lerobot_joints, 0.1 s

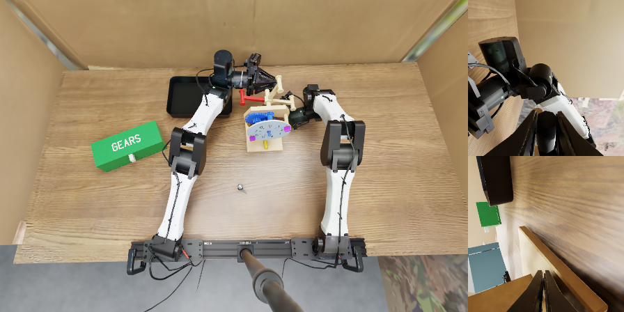R joints -1 149 115 -63 -61 -7, 470 -110 24, -4 87 -49, 3 -49 -87, 0. L joints -18 155 133 17 76 -87, 539 -99 201, -9 -100 -1, 1 -2 100, 17. Camera 33 34 893, 33 1 -94, -1 -100 -1
{"right_j1.pos": -1.0, "right_j2.pos": 148.6, "right_j3.pos": 115.0, "right_j4.pos": -63.0, "right_j5.pos": -60.6, "right_j6.pos": -7.4, "right_grip.pos": 0, "left_j1.pos": -18.4, "left_j2.pos": 154.7, "left_j3.pos": 132.7, "left_j4.pos": 16.8, "left_j5.pos": 76.3, "left_j6.pos": -86.6, "left_grip.pos": 20}

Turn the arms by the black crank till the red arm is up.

{"right_j1.pos": -0.5, "right_j2.pos": 149.9, "right_j3.pos": 113.3, "right_j4.pos": -62.7, "right_j5.pos": -56.1, "right_j6.pos": -7.4, "right_grip.pos": 0, "left_j1.pos": -16.7, "left_j2.pos": 152.0, "left_j3.pos": 132.3, "left_j4.pos": 17.0, "left_j5.pos": 78.4, "left_j6.pos": -88.9, "left_grip.pos": 14}
